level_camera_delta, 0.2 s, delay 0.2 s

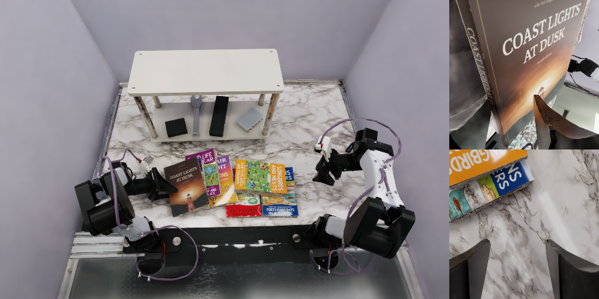R 346 822 371, -60 75 28, 43 1 90, 64. L -196 898 320, 80 50 33, 48 -86 15, 45. Camera 945, 0 87 49, 100 0 0

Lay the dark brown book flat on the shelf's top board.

R500500500500500500501 L507487501504499494455
